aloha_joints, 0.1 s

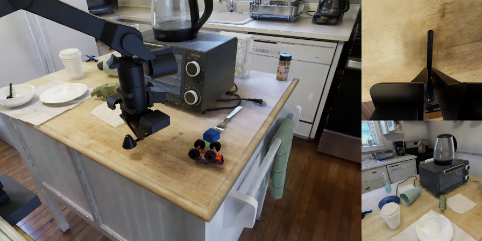R joints -32 111 81 -60 0 -17, 301 -186 46, 0 0 -100, -26 -97 0, 5. Camera -68 -550 405, 71 46 -53, 52 -85 -4
[-0.554, 1.935, 1.410, -1.052, -0.003, -0.292, 0.06]

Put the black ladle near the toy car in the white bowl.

[-0.521, 1.940, 1.424, -1.052, -0.001, -0.284, 0.00]
